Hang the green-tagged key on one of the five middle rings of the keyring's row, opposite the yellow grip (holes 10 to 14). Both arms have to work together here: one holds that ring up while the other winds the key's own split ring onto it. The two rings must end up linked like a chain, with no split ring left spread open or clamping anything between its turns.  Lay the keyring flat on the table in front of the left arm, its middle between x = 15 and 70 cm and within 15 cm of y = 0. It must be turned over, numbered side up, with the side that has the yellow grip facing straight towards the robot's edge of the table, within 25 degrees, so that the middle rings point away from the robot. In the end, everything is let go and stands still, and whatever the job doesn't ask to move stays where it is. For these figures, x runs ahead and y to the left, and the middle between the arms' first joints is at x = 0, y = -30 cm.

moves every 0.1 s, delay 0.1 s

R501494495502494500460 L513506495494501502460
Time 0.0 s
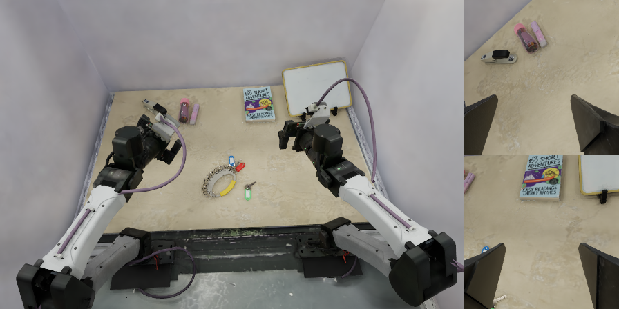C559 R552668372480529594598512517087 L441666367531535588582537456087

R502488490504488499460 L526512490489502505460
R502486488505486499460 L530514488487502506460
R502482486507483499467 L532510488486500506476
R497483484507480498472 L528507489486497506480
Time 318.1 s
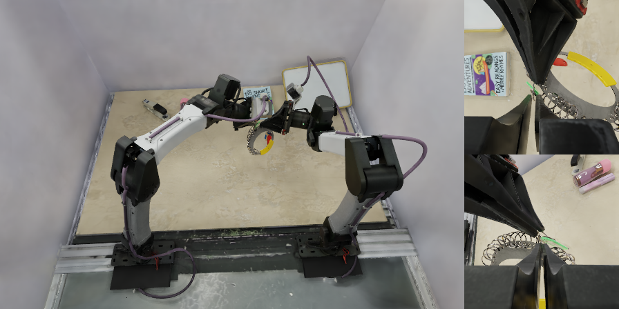C559 R523673387404503527526538589002 L518672383583551521506530405005

R499497499 L496496494499509478500
R499497499 L496496494499509478500
R499498499 L496497494499509478500
R499498499 L496497494499509478500
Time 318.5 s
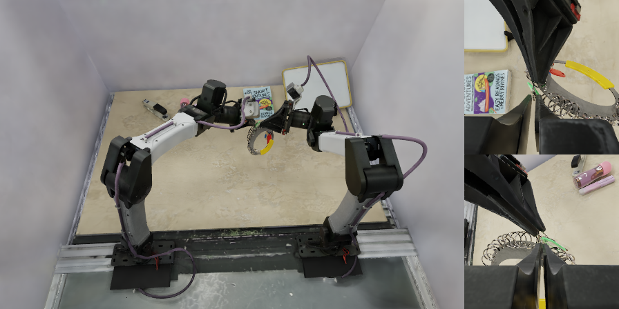C559 R523673387403502526525536590002 L518671383594532515505529405005

R499498499 L500500500500500500500
L500500500500500500500
L500501501500498503500
R499502499 L498504502
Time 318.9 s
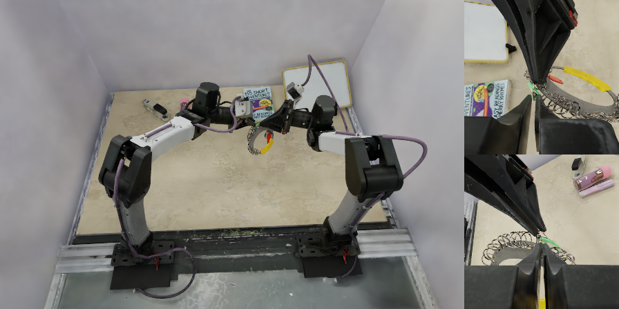C559 R522671387403501525524534591002 L518670383596526513505528404005

R499503499497500500499 L498505501
R499502499497500500499 L498505501
R499503499 L496505499501500499500
R499502499 L495506497502502497500
R499502499 L495505497502503494500
L495503496502505493500
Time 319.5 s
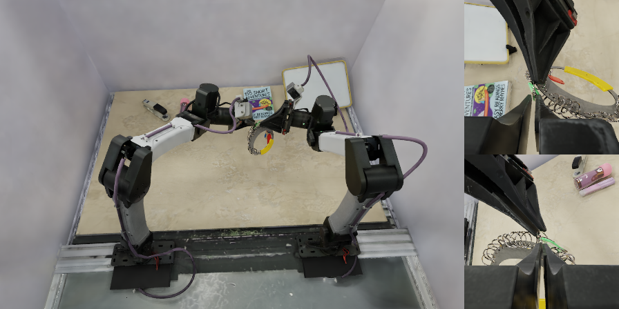C559 R523672387403502525524536590002 L518671383597523512505530405005

L495501496501506492500
L495501496500506491500
L496500497500507490500
R502500502 L497501497501507489500
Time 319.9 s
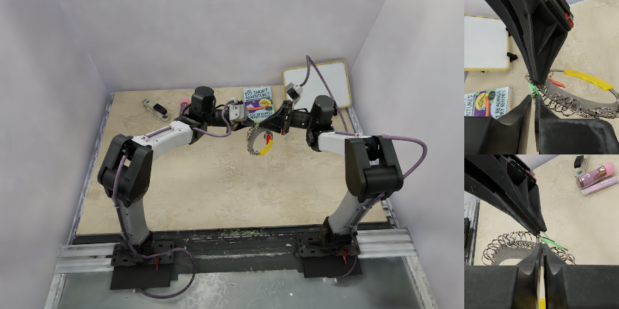C559 R522672386403502524523536590002 L517670382599515508503531405005

R503501503 L497502498501508489500
R502501503 L497503498501508489500
R502501503 L497502498500508489500
R502501502 L497502498500508489507
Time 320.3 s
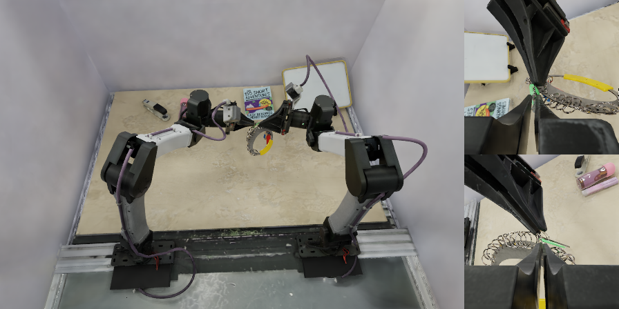C559 R522672386403502524523536591002 L517669382600504501500533406005

R502501502 L497502497500507490500
R502502502 L497502497500507490500
R502502502 L496502497500506491500
R501502501 L496502497500506492500
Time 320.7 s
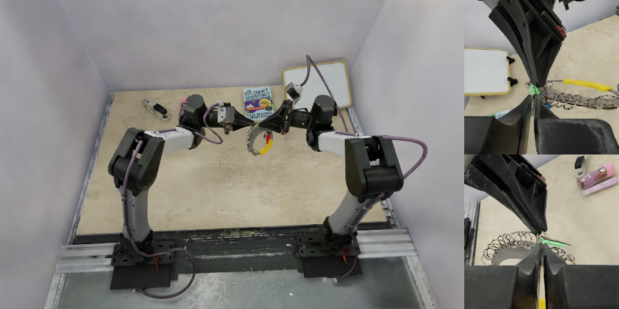C559 R522672386403502524523536590002 L517669382600493494497535406004

R500502501 L497502496499504495500
R500502501 L497502497498502497500
R500502502 L498502498
R501502502 L498503499
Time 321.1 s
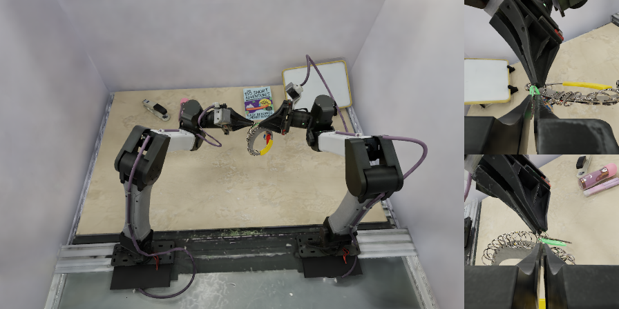C559 R521671386403501523522535591002 L517669381599488491496536407004

R501503502 L499504499
R501503502 L499504499
R501503503 L499504499
R501503503 L499504500
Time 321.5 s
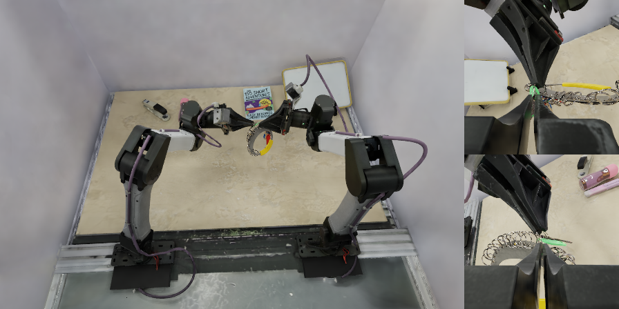C559 R521671386403501523522535591002 L517668381599488491496536407004

R501503503 L499504500
R501503503 L500504500
R501502503 L500504500
R501502503 L500503500
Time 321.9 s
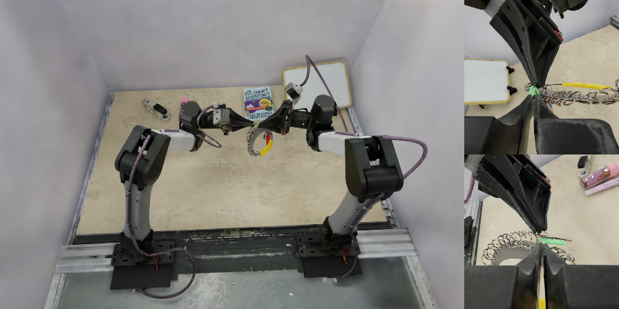C559 R521672385403502522522536591002 L517669381599488491496535407004

R501502503 L500503500
R501501503 L500502500
R501501503 L500502500
R501501503
R501500502
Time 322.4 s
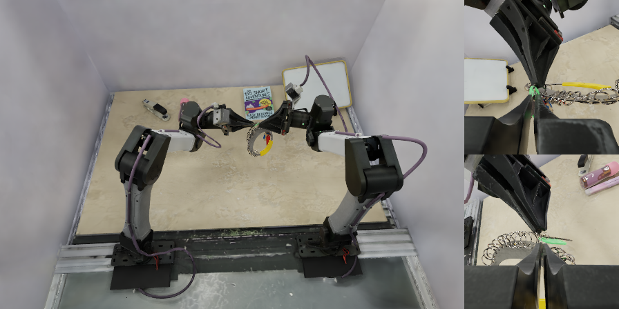C559 R521672386403502523522537591002 L516669381599488491496535406004

R501500502
hold
hold
hold
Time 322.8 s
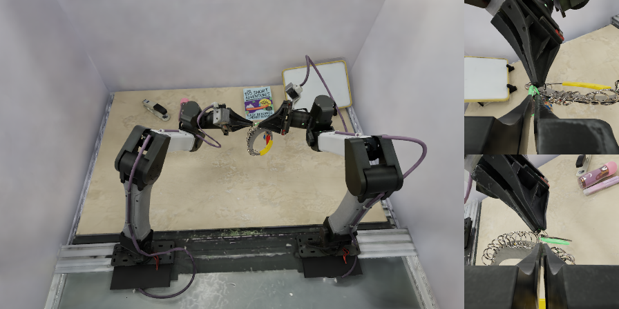C559 R522672386403502524523537590002 L516669381599488492497534406004

hold
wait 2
L500500501
L501500502
L501500502500501501514
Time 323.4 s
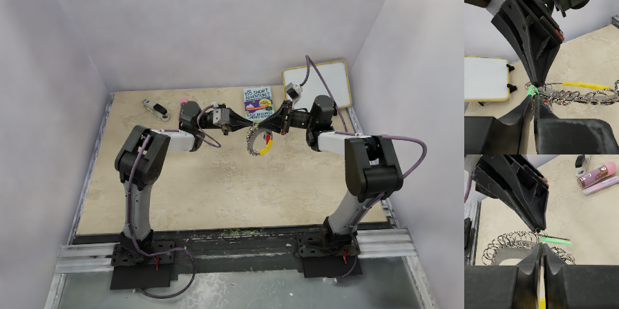C559 R522672386403502524523537590002 L516669381599488492497534406004

L501500501500501501507
hold
R499498498
R499498498 L502499501
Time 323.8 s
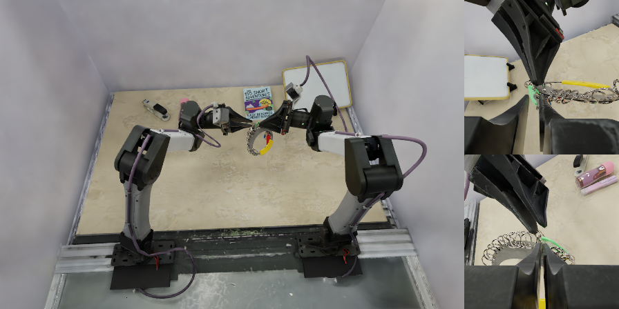C559 R522672387403502525524537590002 L516670382599488493497534406011

R499498498 L502498501
R499498498 L501498501
R499498498
R499498498 L499499501
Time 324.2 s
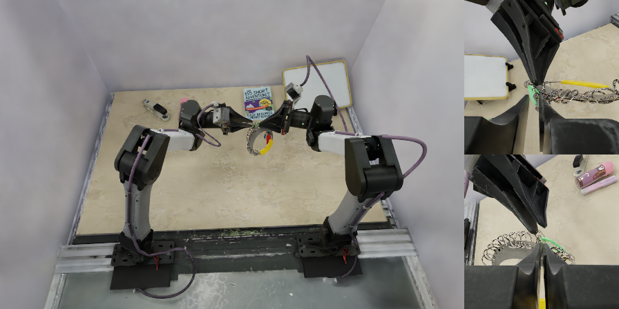C559 R522672387403502525524537590002 L516670382599489492496533406011

R499498498 L498499501501498503500
R499499498 L498499501501496506500
R499499498 L498498500501494511500
R499499498 L498492498501492513500
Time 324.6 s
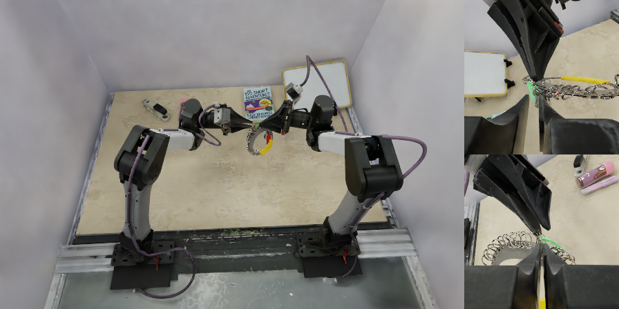C559 R522672387403502525524537590002 L516673382600494493495532405011

R499499499 L500489497502490516500
L501489500503488518500
R499501498 L503491501504488520500
R499501498 L503491501504488522500
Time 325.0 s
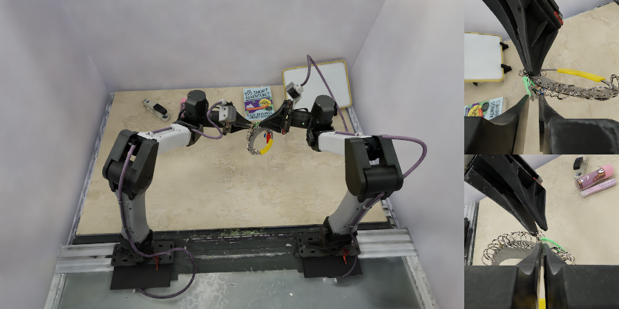C559 R522672387403501525524535591002 L515672382599511500497529404011

R498501498 L503491499505488523500
R499501498 L502490498505487524500
R499501498 L501489496505488525500
R499501498 L501488495505488525500
